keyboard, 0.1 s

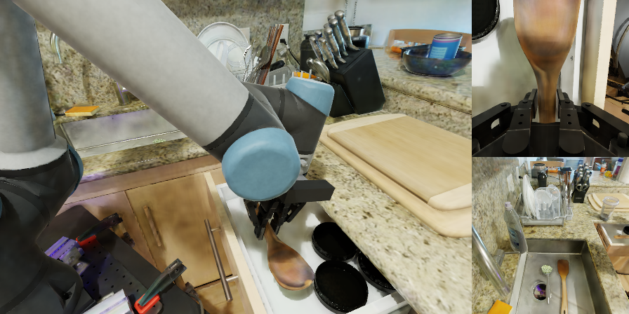R 41 396 327, -24 96 -13, -91 -27 -31, 23. Camera 509, -3 54 84, 100 6 0

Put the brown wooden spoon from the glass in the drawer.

> f6 x23
